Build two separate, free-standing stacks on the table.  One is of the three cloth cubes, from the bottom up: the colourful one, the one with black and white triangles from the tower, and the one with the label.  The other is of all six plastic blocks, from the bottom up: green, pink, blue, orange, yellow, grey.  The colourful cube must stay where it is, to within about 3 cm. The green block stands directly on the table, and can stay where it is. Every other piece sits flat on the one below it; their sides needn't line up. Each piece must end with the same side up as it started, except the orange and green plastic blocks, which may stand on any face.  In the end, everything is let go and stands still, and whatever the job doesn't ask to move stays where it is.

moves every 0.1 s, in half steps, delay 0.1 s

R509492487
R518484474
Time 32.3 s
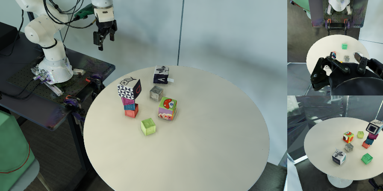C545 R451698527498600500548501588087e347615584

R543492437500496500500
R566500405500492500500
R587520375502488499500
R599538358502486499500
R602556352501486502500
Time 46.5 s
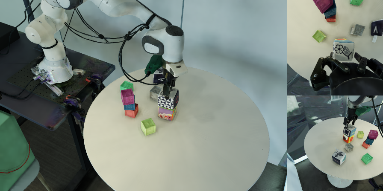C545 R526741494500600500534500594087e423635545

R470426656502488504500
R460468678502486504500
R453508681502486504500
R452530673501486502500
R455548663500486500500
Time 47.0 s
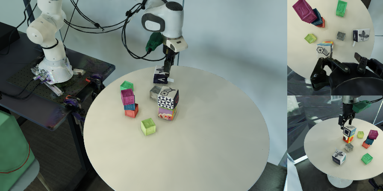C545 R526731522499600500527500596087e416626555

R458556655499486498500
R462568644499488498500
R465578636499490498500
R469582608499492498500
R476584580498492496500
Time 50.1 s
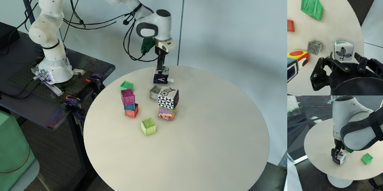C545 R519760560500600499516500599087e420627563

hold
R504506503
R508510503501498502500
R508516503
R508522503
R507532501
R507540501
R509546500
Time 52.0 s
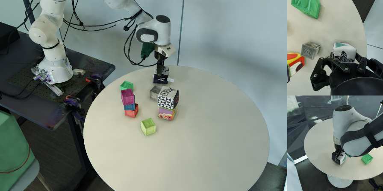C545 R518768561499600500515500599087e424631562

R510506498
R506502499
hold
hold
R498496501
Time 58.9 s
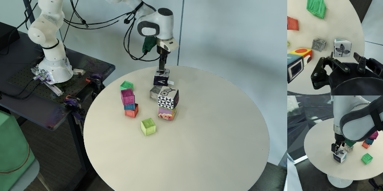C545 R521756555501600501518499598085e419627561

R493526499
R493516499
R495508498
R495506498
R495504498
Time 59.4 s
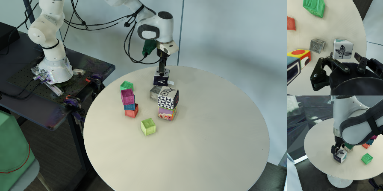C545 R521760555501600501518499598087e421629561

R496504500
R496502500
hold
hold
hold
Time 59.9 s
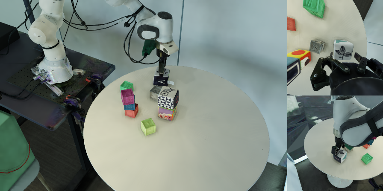C545 R521761555500600500518500598087e421629561

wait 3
R498502501
R495508503500502500500
R495514503
R496518502
R498524501
R502528499
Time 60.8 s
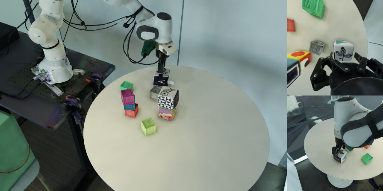C545 R520762555501600500519500598087e422629561

R504534498
R504538500
R504536500
R504532500
R504524500
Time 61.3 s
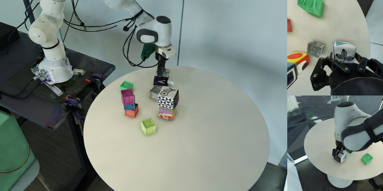C545 R519767555501600500519500598087e424630561

R506518499
R506512499
R506508499
R506506499
R506506499
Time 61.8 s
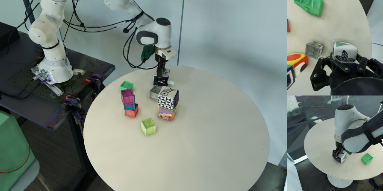C545 R519769555501600500519500598087e425631561

R506506499
R506504499
R506502499
R506500499
R504500500
hold
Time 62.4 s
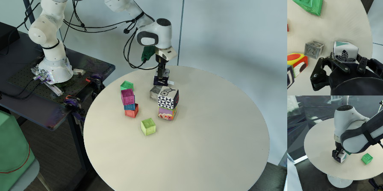C545 R520770555501600500519500598087e425632561

hold
hold
hold
R496498500501500502460
R496498500501500502460
R496478500501500502460
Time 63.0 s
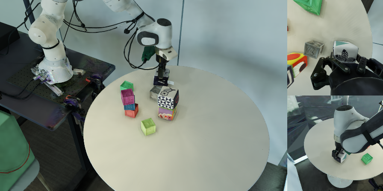C545 R520770555501600500519500598079e425632561

R496456500501500502460
R494414487502502504460
R492376475502504504460
R491348449502506504460
R487334426503508501490
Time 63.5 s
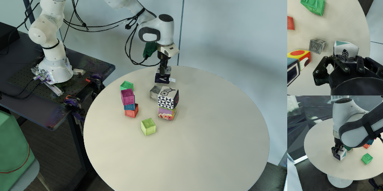C545 R523761553501600499520501598068e423630561

R487342407505508502490
R486354396505508502490
R489372388506508504490
R494384385508506503490
R499398381508506503490
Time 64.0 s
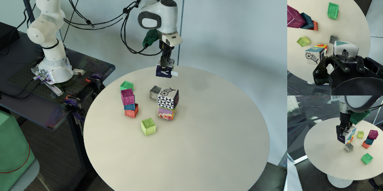C545 R523733532501600497528503596068e413623559

R503408375510506502490
R506426369509506500490
R513444363509504500490
R516486380510502502490
R518522398510500502490
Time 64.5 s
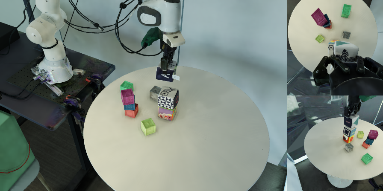C545 R522717505501600496534504594068e413624553

R520550440510500502490
R517560470510498502490
R515552495509496500490
R515538504507496497490
R516524506506496495490
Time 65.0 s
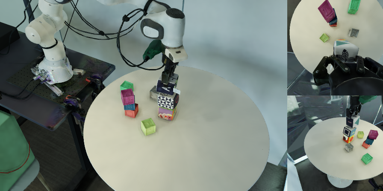C545 R523726493497600498536503593068e419630547

R514516507506496493490
R512508507506496493490
R512504507506496493490
R511500508506496495490
R509500509506496495490
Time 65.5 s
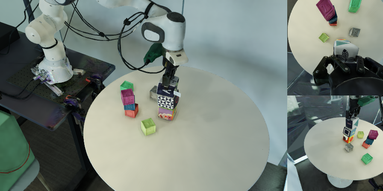C545 R524729493497600498536503593068e420631546

R509498509506496495490
R509498509506496495490
R507498506505496496490
R505500502
hold
hold
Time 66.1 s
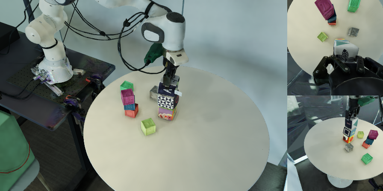C545 R525729494499600500535501594068e420632546

hold
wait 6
R500504500
R500508500
R500510500
R498512501
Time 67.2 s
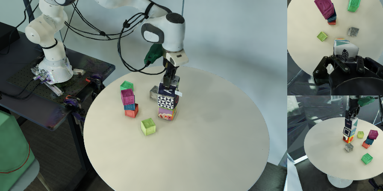C545 R525729494499600500534500594068e420632545

R498508501501500502520
R496504502501500502520
R496502502501500502520
R498500501501500502513
hold
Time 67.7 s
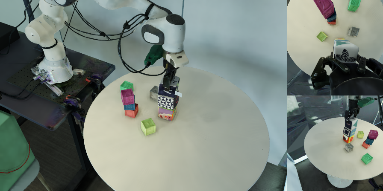C545 R525730494499600500534500594085e420632545

hold
hold
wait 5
R498478501
R498454501
R487412500500494500500
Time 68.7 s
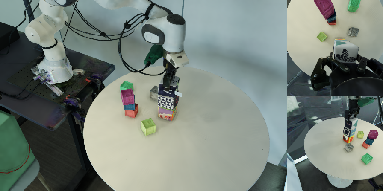C545 R525729494499600501534500594087e420632545

R471378498499488498500
R417392497499474498500
R368416496499464498500
R326472498499454498500
R305518504500448500500
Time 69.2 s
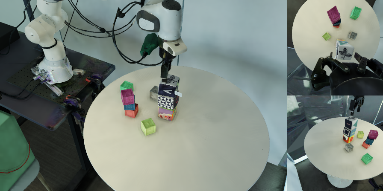C545 R517713491499600501521500598087e413626547

R305554508499444498500
R312576514497444495500
R335582516497452493500
R356580517497462493500
R393568517497472493500
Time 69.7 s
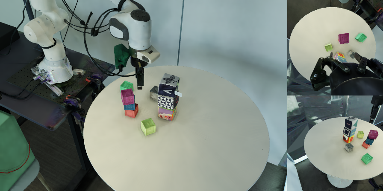C545 R487723489496600502487497599087e397617552

R423560514496480491500
R455546512496490491500
R474538510496494491500
R484522508497498493500
R489510505497500493500
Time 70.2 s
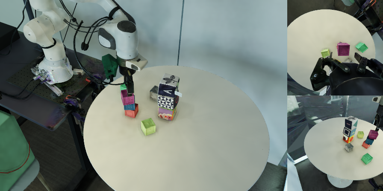C545 R476734490497600502477497597087e393615554

R493504503497500493500
R492502502497500493500
R492502502497500493500
R492502502495500494500
R490500502496500495500
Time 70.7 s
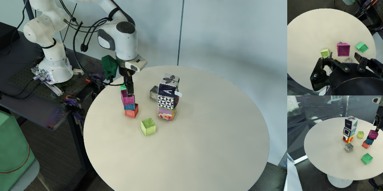C545 R476735490498600502477498597087e392615554

R491496504
R494494505
R497494504
R501496502
hold
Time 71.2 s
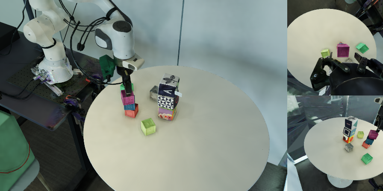C545 R474735491500600500477500597087e390614555

R504502500
R502504499
R501504497
R501504497
R501504497
R501504497
R501504497
R501504497
R501504497
R501502497
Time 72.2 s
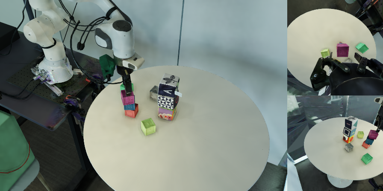C545 R474735491500600500477500597087e390614555

R503502496
R503500496
R503498496
R503498496
R503498496
R503498496
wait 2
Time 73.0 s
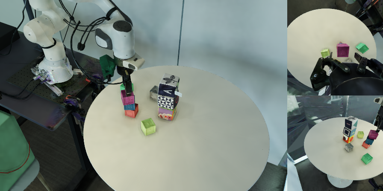C545 R474735491500600500477500597087e391614555

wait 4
R499510503500498500500
R500522504500494500500
R501536506500494500500
R501550506502492499500
R499554507501494497500
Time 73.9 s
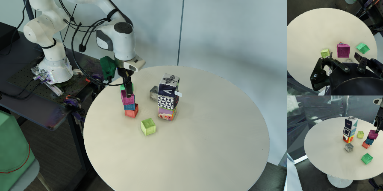C545 R475737491499600500476500597087e392615554

R498556505
R498546505
R497536508
R499522507
R497514508
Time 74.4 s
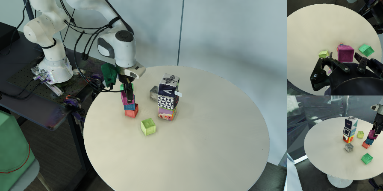C545 R475746490499600500475500597087e396617551

R497508508
R497504508
R497504508
R497502508
R497502508501496497460
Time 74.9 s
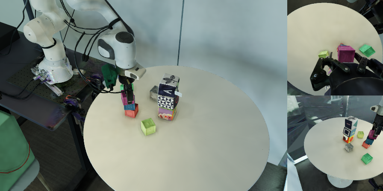C545 R475747490499600500475500597087e397617551

R497502508501496497460
R497500508501498497460
R499498507502500499460
R500496504502500499460
R500494504500500500460
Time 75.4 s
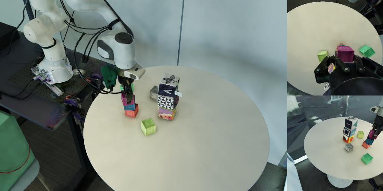C545 R475748491500600500473500596053e397617551

R500496504500500500460
R499496503500500500460
R499496503500500500460
R499496503
R498496501
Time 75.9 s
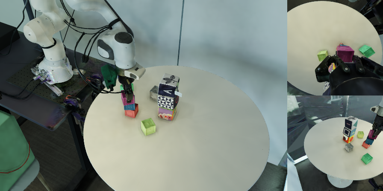C545 R475748491500600500473500596050e397617551

R498496501
hold
R498476501
R498456501
R493444545
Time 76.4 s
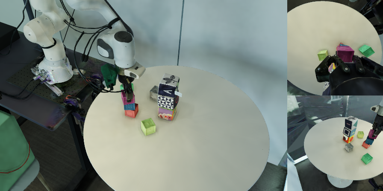C545 R475747491501600500473500596050e395616552

R486438593
R481458642
R476476673
R470510680
R468536675
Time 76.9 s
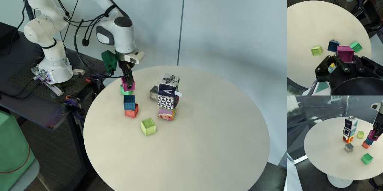C545 R475740510501600500472500596050e387613561

R474562636
R483580603
R491580560
R499578531
R509566509
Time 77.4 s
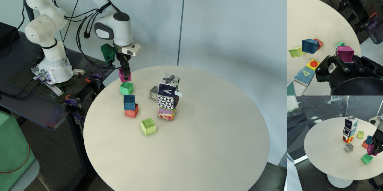C545 R469750534500600500471500596050e383612567

R513558500
R517546499
R516540497
R516528497
R516520497
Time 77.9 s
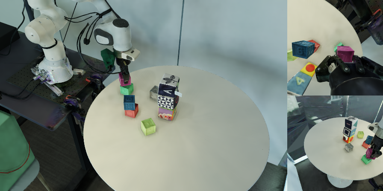C545 R469758535500600501472499596050e389613564

R515514495
R515512495
R515510495
R514510496
R512508497
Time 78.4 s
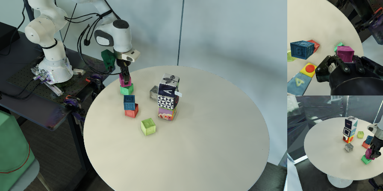C545 R469759535500600501473500596050e390613563

R510506498
R505502497
hold
hold
R497498499
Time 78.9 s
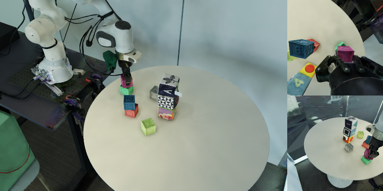C545 R471760535500600500473500596050e392614562

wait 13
R498502501
R498506501501500502490
R498508501
R498510501
R500510500501502502526
R500510500501502502526
R502508499501502502526
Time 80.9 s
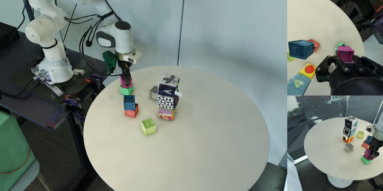C545 R470761535500600500473500596053e392614562

R502508499501500502519
R502508499501500502510
R502508499
R502508499
R504506500
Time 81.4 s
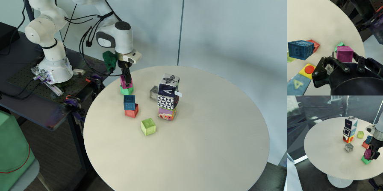C545 R470761535499600501473499596076e393614562

R506502499
R506500499
R506498499
hold
hold
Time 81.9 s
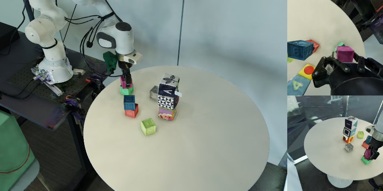C545 R471762535499600501473499596076e393614562

R500476500
R498454501
R498408490500504500512
R495366480501508502512
R499358436502516499509
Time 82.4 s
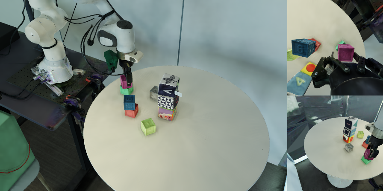C545 R472757534499600500474499597083e391614562

R500368398501524497500
R501416362503528496500
R503460344504530500500
R506504353505524502500
R513532368504520505500
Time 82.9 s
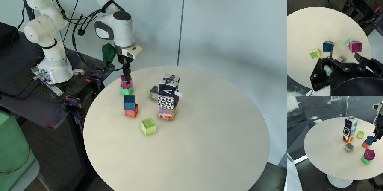C545 R474738511502600498490502600087e384612563

R515550405504512505500
R517556432504506505500
R513552463
R513544481
R508526489
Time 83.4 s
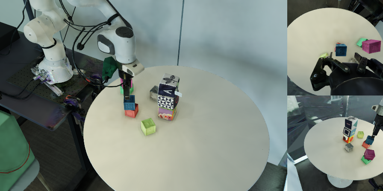C545 R475746496499600500500500600087e394616554

R506510493
R504500494
R504494494
R505494496
R501496497
